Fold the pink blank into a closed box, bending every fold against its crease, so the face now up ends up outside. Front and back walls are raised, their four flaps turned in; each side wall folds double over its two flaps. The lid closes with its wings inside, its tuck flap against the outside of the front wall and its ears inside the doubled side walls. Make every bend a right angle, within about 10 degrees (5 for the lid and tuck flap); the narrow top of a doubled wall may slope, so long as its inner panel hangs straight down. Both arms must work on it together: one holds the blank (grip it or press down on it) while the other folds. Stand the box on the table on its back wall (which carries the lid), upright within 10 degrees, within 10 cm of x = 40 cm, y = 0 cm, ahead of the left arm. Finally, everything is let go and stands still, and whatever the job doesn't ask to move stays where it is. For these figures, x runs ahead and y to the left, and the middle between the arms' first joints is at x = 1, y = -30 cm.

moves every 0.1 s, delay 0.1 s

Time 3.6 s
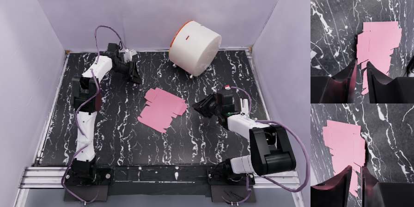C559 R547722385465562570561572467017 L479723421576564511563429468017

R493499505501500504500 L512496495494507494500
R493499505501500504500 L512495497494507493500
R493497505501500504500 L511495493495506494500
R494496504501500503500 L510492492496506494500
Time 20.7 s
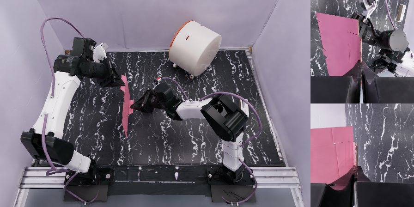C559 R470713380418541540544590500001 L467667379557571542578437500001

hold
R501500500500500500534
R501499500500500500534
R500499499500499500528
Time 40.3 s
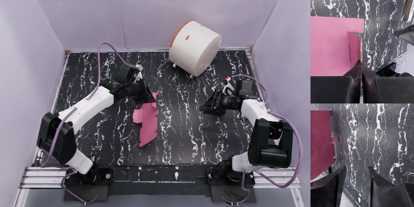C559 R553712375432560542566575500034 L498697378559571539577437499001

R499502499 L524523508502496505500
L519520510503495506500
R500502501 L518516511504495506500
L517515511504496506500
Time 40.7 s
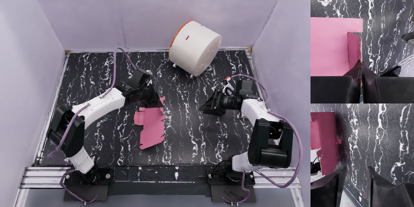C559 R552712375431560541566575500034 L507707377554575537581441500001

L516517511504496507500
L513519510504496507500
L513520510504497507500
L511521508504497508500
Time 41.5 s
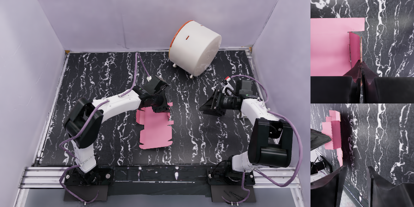C559 R552713375431560541566576500034 L514720377544582538588453499001

L505517503503497508500
L503515502503497507500
L502512502503496506500
L501511502503496506500
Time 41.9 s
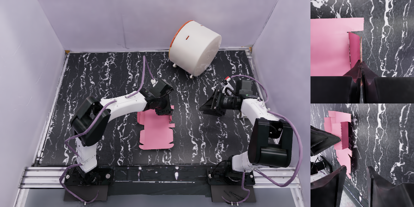C559 R552713375431560541566576500034 L516724376540584538591457499001

L501509501503497505500
L501509501503497505500
L500507501503497505500
L500508501503497505500
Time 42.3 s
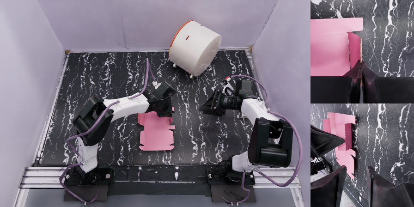C559 R552712375431560541566576500034 L517727374537585539592461499001

L500509500502497505500
L499508501502497505500
L498506502502497504500
L497504503502498504500
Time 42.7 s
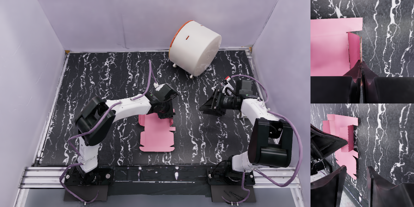C559 R553712375431560541566576500034 L518728373535585539593462499001

L497503504502498503500
L497503504502498503500
L497503504502498503500
L497502503502498503500
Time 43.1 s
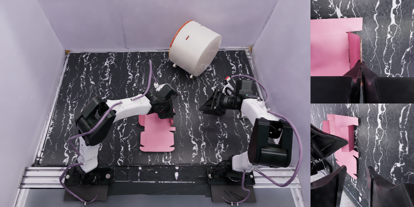C559 R553712375431560541566576500034 L518729374534585540593463499001

L498502502501498502500
hold
hold
L499501499
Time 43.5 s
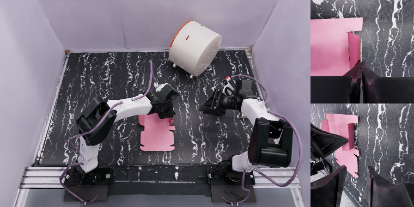C559 R553712375431560541566575500034 L517729375532585542593464500001

L499501498
L499501498
L499501498
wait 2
R500500499500500500505 L500500499500501500534
R500500499500500500505 L500500499500501500534
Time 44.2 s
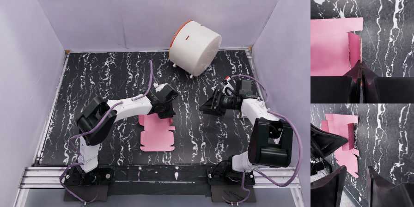C559 R553713375431560541566575500035 L517729375532585542594465501005

L500500499500501500528
hold
L497494496
L495488493
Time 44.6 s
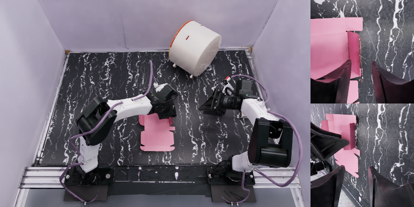C559 R553713375431560541566575500039 L517729375532585542594465501034

L492481490
L491475488
L480467494501500501500
L469464500502500502500
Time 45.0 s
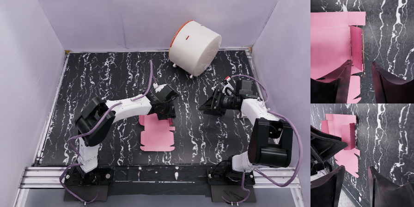C559 R553713375431560541566575500039 L516727372531586540594466501034

L471473502
R485503501500500494500 L466476505501500504500
R471505502500500488500 L463479506500500505500
R468505502501500487500 L466482504500501505500
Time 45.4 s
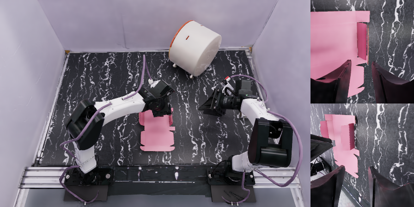C559 R549714375433563539569573500039 L508720373528587541595469501034

R467504504502502484500 L463484502501501503500
R470503509503505482500 L461488500
R475502511503506483500 L465492497
R472500513504505483500 L463497497
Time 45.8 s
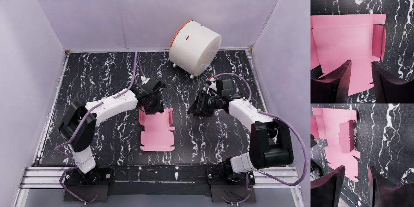C559 R536716373442573536579561504039 L497717374524588541596472502034

R477503515504507484500 L468498498
R479507514502507484500 L470499497501503499500
R484508509501506487500 L477497500502502498500
R494506507500506491500 L482495501503503497500
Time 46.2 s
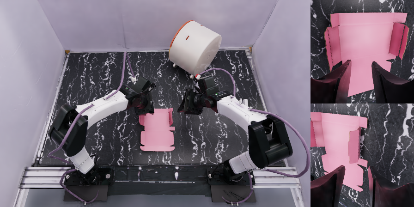C559 R527716375452578539586550506039 L488719373523589540597474503034

R503504506500506494500 L485495501503503497500
R506503505499505496500 L485496501503502497500
R505502504499503497500 L487495502503502497500
R503501504499502498500 L489495502503502497500
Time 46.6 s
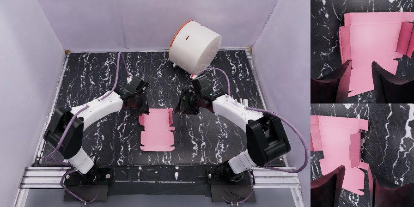C559 R527717376456580541588547503039 L483719373523589539597474502034

R503501503 L490495502503502497500
R502501503 L489495501503502497500
R502502501 L489495501503501497500
R502501501 L492495501503501497500
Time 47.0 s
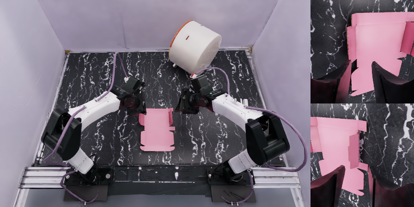C559 R527717376458581541589546502039 L481719373523589539597474502034

L495495502503501497500
L498495501503502497500
L498495501503501497500
L498495501503501497500
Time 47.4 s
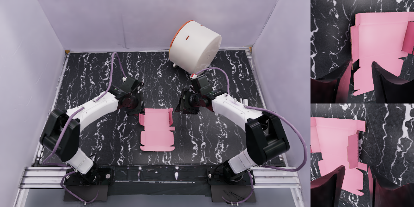C559 R527717376458581540589545502039 L480719373524589539596474502034

L498495502503501497500
L499495502503501498500
L500496502
hold
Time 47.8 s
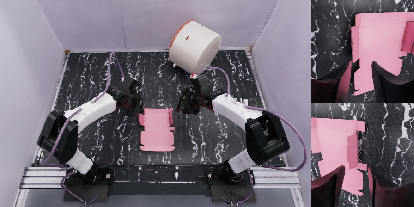C559 R527717377458581541589545501039 L479718374526588541596472501034

hold
hold
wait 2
R509499496500500506491 L515499501499500500492
R518498493500500511491 L530498502500500500492
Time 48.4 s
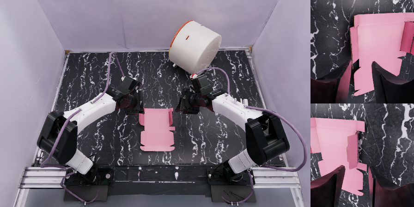C559 R528717377458581541589546501037 L479718374526587542596471500032

R525498489500500515493 L540497503500499500494
R526496483502498518500 L549496505
R521491481504496520500 L547497507499496501500
R518490482505494521500 L543497509499495501500
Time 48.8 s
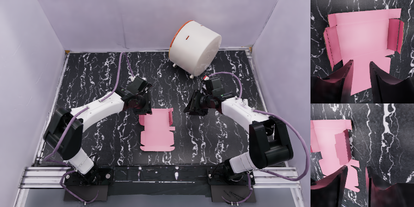C559 R539718375450576542582557493030 L493716374530586541595469495026

R521490480505494524500 L541505507498495502500
R525490478505493527500 L540512505498495503500
R515492480504493521500 L540518503498495504500
R502491483505491514500 L537519503498495504500
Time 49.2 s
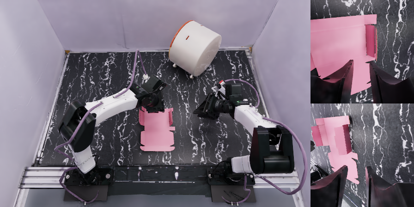C559 R549717373439566545570571490030 L505716375530586541595468496026

R489492486506490508500 L528515503499495503500
R487495487505490505500 L517514504500495502500
R490497488504493504500 L509514504500495502500
R491498489503494503500 L508516505500496502500
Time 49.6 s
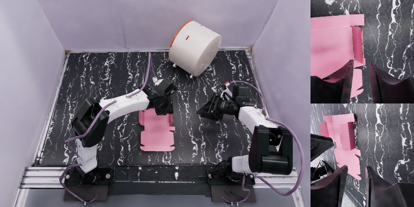C559 R550715371433560544564576494030 L513721374529587540595470498026

R492499491502495502500 L508519505500497502500
R495499495502497501500 L508517504500497502500
R498500498 L507515503501498502500
L507514503501498501500
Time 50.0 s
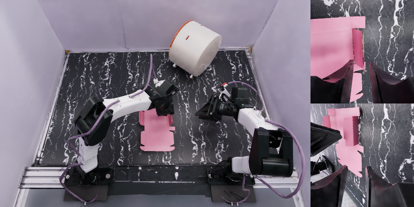C559 R548715369430557543563578499030 L514724375528587540595470498026

L507515503501498502500
L506519502500497502500
L504521500500497503500
L504521500500497503500
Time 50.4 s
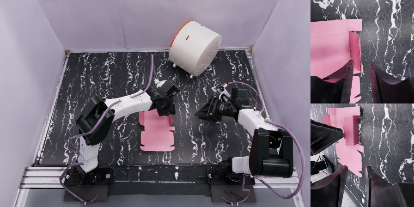C559 R547715369430557543563578499030 L516725376529587541595469498026

L503518500500498503500
L501517500499498503500
L500515499499498503500
L499514499499498503500
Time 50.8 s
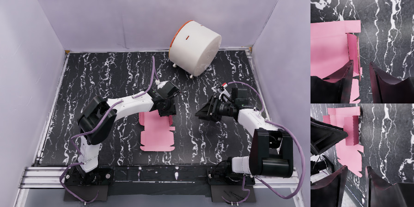C559 R547715369430557543563578499030 L517726376529586541595469498026

L499514499499498503500
L499514499499498504500
L499513498499498503500
L499509498499498503500
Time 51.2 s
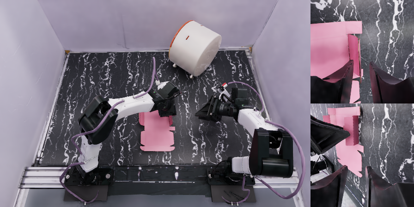C559 R547715369430557543563578499030 L517728376528587541595470499026

L500502499
hold
L500498501
L500498501
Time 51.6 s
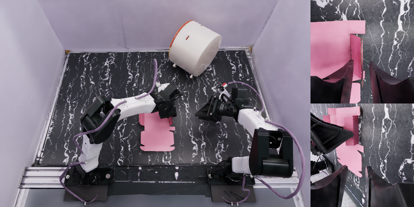C559 R547715369430557543563578499030 L517730376526587541596472500026

hold
hold
L500498500
L501497501
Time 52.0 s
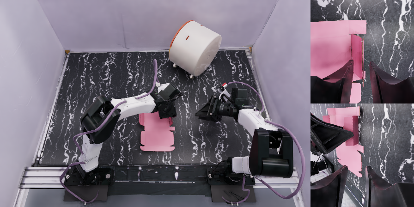C559 R548715369430557543563578499030 L517731375525588541596472501026

L501497501
L501497501
hold
hold
